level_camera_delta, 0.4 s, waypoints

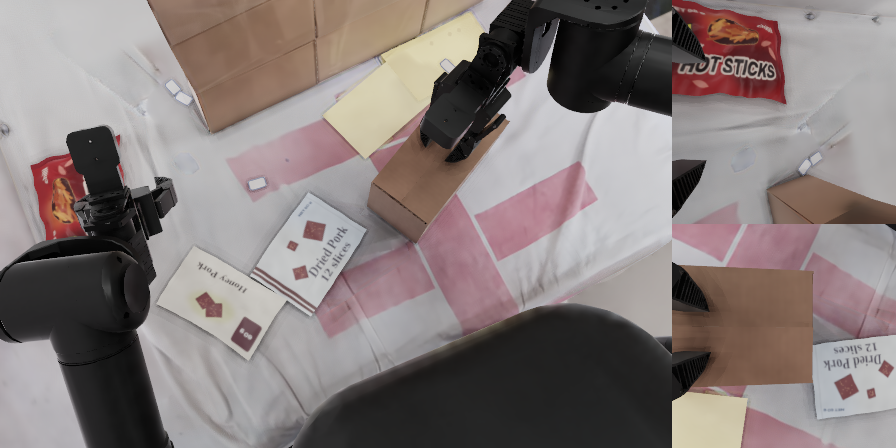R 159 828 323, -17 97 -20, -78 -1 63, 33. L -299 813 245, -28 81 52, 95 13 30, 79. Camera 976, 0 97 24, 100 0 0

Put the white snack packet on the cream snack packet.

R484470488497506501499 L500500500500500500499
